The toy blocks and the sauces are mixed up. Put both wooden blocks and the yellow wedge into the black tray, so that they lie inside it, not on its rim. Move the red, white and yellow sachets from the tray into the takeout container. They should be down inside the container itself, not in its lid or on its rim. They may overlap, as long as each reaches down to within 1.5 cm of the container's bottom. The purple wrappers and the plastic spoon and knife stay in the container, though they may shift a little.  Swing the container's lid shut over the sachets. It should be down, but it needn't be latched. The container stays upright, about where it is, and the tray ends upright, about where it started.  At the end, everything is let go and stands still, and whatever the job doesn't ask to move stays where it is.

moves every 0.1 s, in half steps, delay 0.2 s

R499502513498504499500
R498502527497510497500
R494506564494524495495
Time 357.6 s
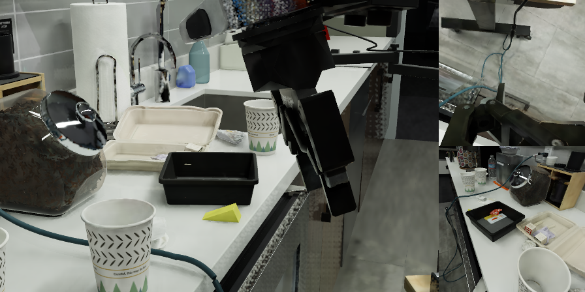C516 R526552378530595491508488401088e617450410

R492510597492536491495
R492516639488552487491
R491518665483562483494
R492518679482570481490
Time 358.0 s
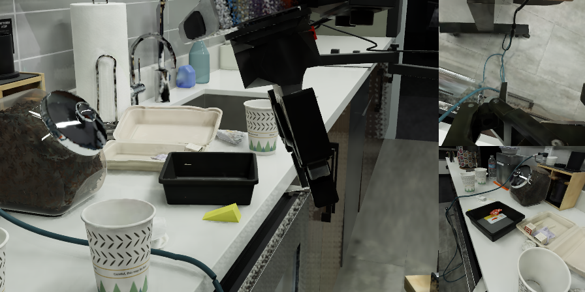C516 R524553387530594485497486401082e617450411

R491518683480572480495
R486516679479572479491
R480512677477570480495
R475512677476570479489
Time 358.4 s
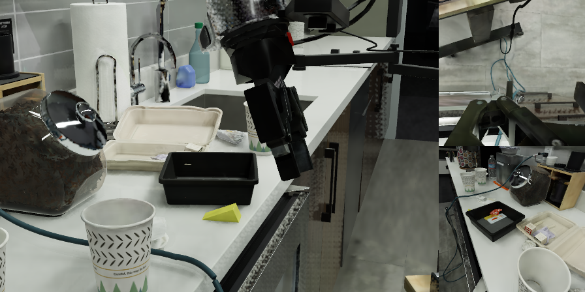C516 R523557415529590469462480409072e612449414

R471514679476570479494
R468514682477570477489
R465516685477570477495
R463518688477570477491
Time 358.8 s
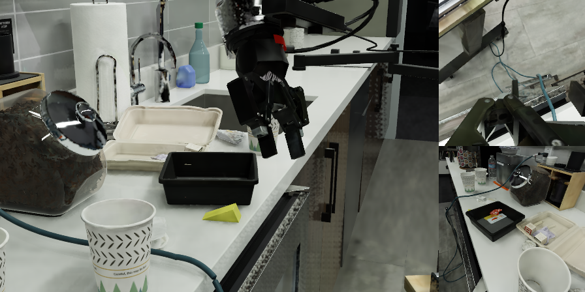C516 R522559442520584450431477432060e601450419

R463518691479572476495
R462520692479572476489
R463520694479572476494
R465526688482562479492
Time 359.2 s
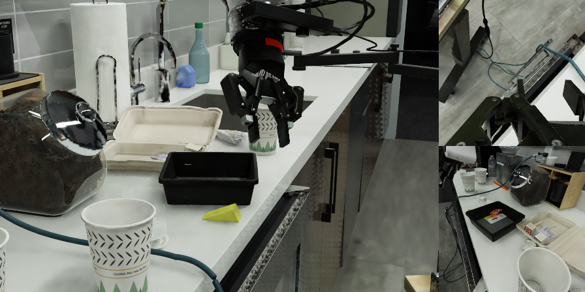C516 R519561469506578437410478464049e584456429

R468532682483552480500
R472538662485536484500
R477544645488526487500
R479538609492514491500
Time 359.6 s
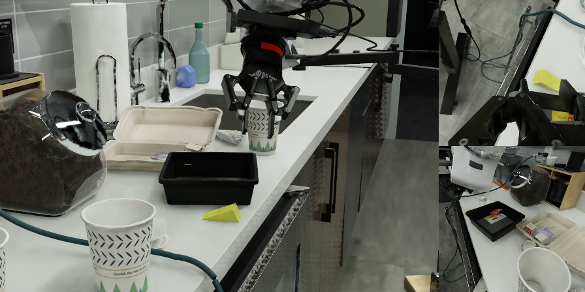C516 R516565496491573432402483495041e570468444

R481530579494508492500
R482514545494504495500
R483500522494502498500
R486492509494502498500
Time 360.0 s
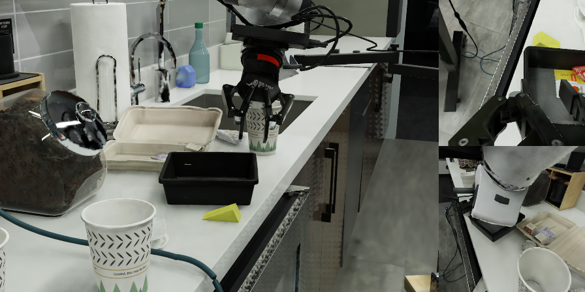C516 R515572512488572431401487503041e564480456

R489488504496504499500
R490488502496504499500
R492488501494504500500
R494492500494504500500
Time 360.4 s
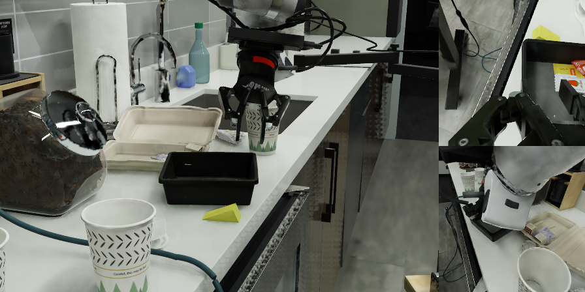C516 R514573514489572431401488502041e563483458

R496496502
hold
hold
hold
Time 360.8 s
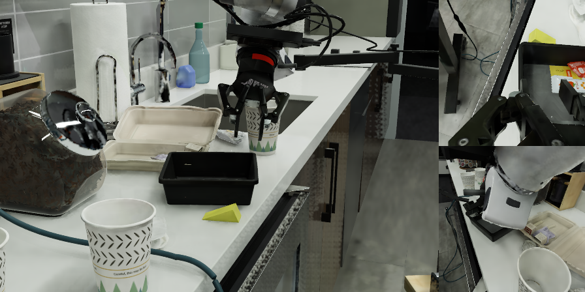C516 R514571514488570430401487505041e564484459

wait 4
R505510497
R510522498
R517550496501498498500
R522574496501496498500
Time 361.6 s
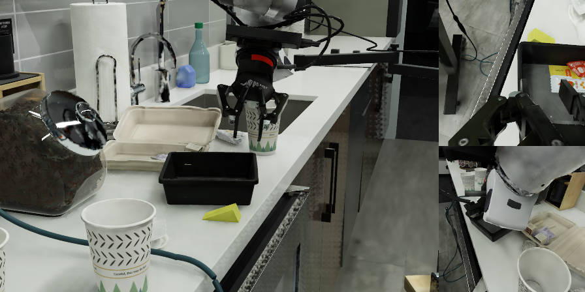C516 R513572514488570429401488505041e564485460

R520588496
R515594498503496503500
R510580498505496504500
R508564499503496505500
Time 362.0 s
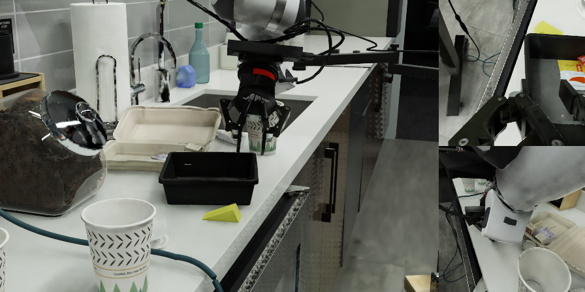C516 R515580514489569429401490505041e562487461

R504538501503496505500
R504520501505498507500
R503508503505498507460
R502500504505498507460
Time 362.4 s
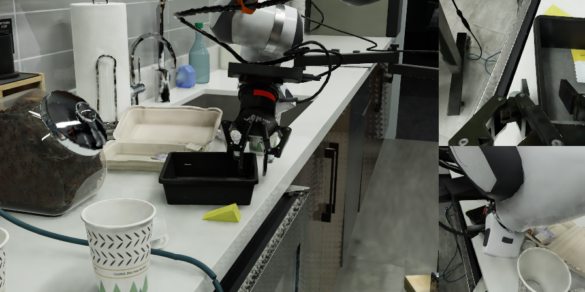C516 R516589513491569428400491504041e561491462

R503500503505498507463
R503500503505498507472
R503500503505498507482
R503500503505498507491
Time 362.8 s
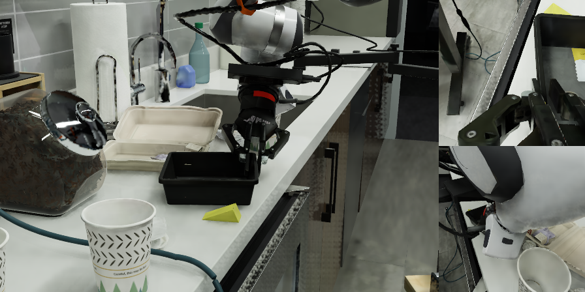C516 R516589513491569428401491504013e561491462

R504500501503498505491
R504502501505498504492
R506502500
R505502497
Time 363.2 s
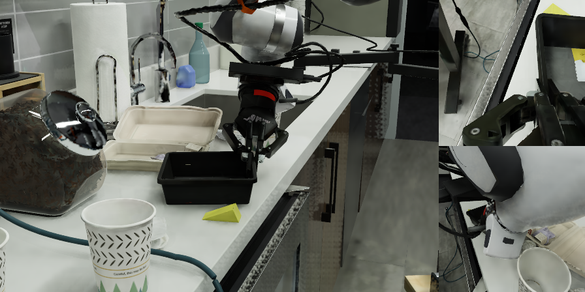C516 R515588514490569429401489503008e561491462

R505502497
R503500497
R503502497
hold
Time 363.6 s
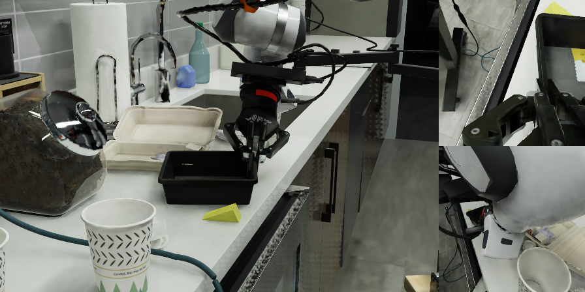C516 R516589514489570430401487503008e561490462

hold
R503488497
R504474498
R507436495
R509400492
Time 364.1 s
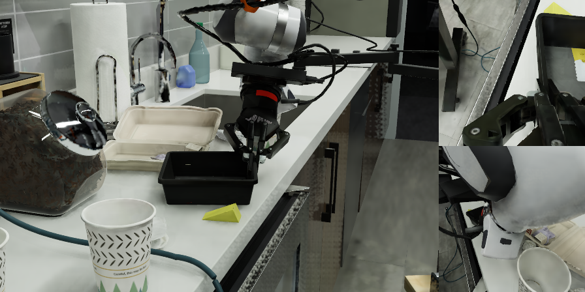C516 R516589513489570430401487503008e562489461

R505370504507502498492
R502354515514504496492
R492380546531508495492
R482412569543508493492
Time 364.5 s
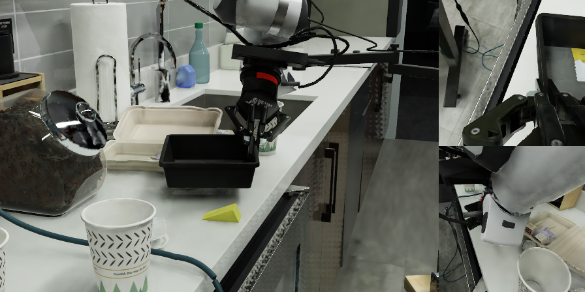C516 R516578515489573432401486501008e564484459

R472444587553510491492
R467464596556510491492
R462474597559510490492
R463474600559510490492
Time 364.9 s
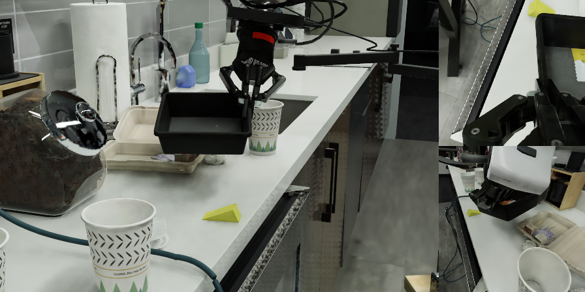C516 R513565526488586451401486501008e566476453

R457476598560510489492
R450474597559510488492
R441478595559510488492
R434482594559510485492
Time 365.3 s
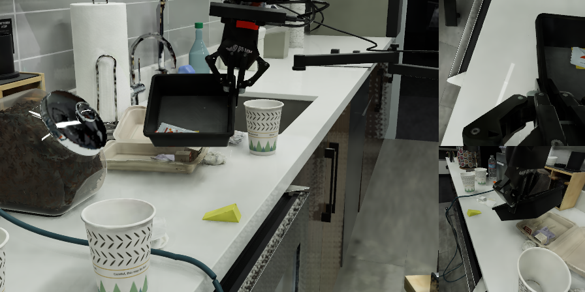C516 R506562542490598481401490500008e564474448

R428488597560510483492
R426492603560512481492
R428496597561510479492
R431496591562508478492
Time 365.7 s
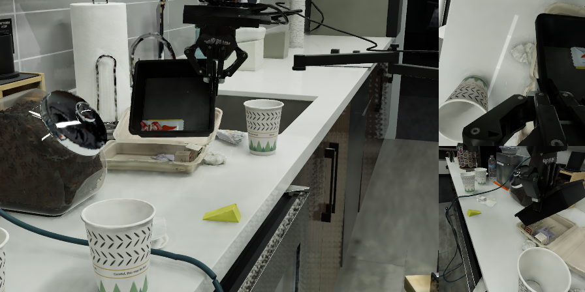C516 R496559554494599511400494500008e559475444

R441496568564504476492
R450496544565502475492
R463496518564500476492
R473496498565500477492
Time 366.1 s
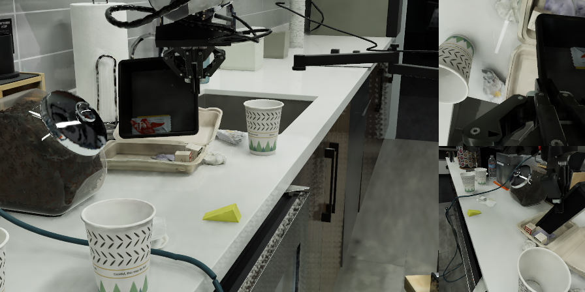C516 R487559565503592540400503501008e551481439

R485494484561498482492
R491490476560498486492
R496486475555498489492
R499480477552498492492
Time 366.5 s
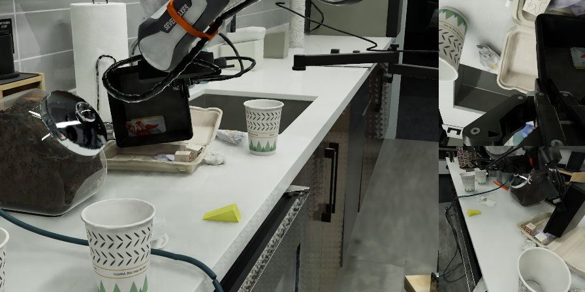C516 R482561564510575565401513501008e542486427

R496476489539500495492
R494470500527502497492
R492468509517502499492
R494468513511502499492
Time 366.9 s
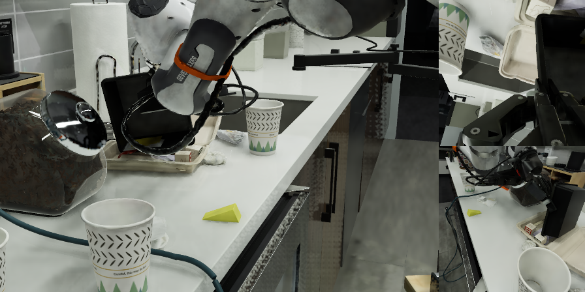C516 R482563559511561579401516501008e536492414

R494470513510502501492
R491470511508502499492
R486474507508502499492
R485482502506502500492
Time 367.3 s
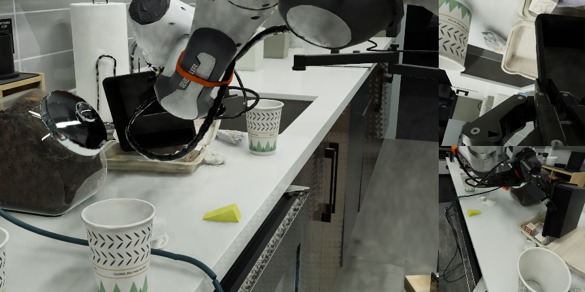C516 R483562560512558581401517502008e535494412

R487490502
R493498502
hold
hold
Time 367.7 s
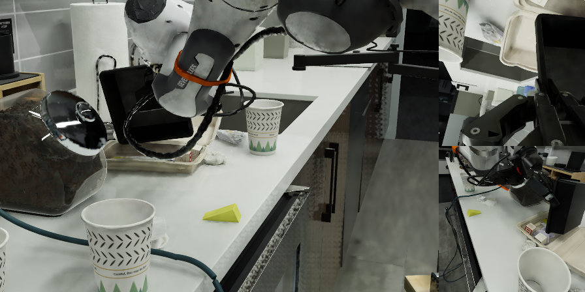C516 R481559560511555583401516503008e535495412

hold
hold
hold
hold
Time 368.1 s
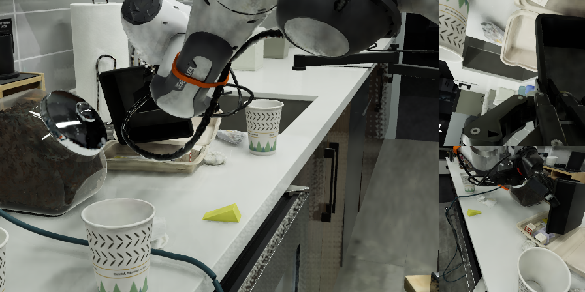C516 R481559560513555583402517504008e534495412

hold
hold
hold
hold
hold
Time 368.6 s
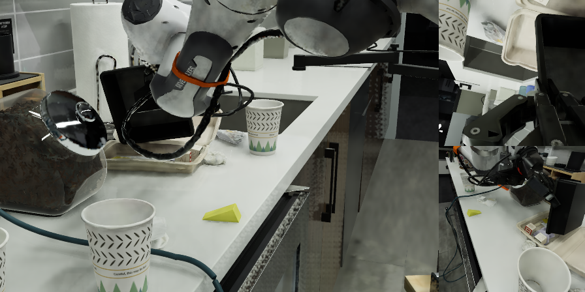C516 R482559560513555583402517504008e535495412

hold
R502502504486500504492
R506502511472502507492
R510498519453502514492
R512492526438502520492
R513484522428502522492
R512478516425500525492
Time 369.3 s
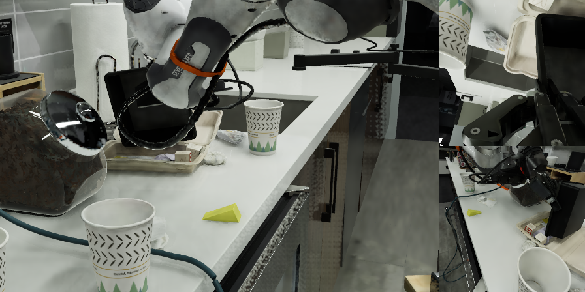C516 R484561563514564576401515506008e538491419

R514482496424496523492
R516492482424494523492
R531508450426492520492
R542520428430490519492
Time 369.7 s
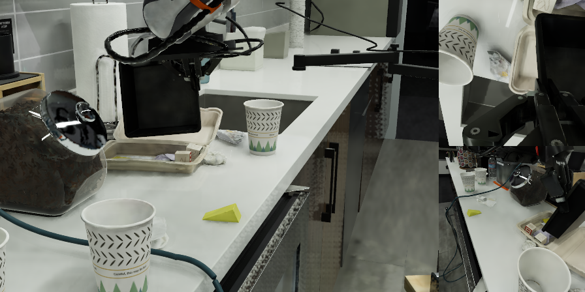C516 R489557567508587548400506506008e549482436

R556530403430486519492
R566532385429486517492
R568534374426486518492
R571536368425486516492
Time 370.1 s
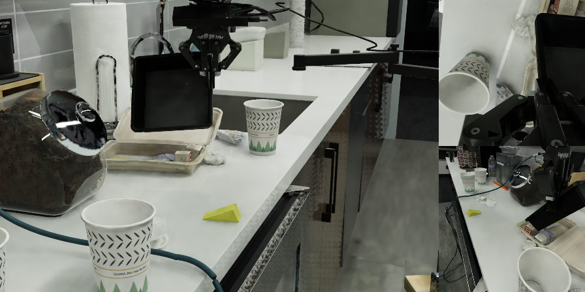C516 R497556559499599515400499502008e558478446

R560542361424486513492
R552546359424488511492
R542550358424488508492
R535552363424488505492
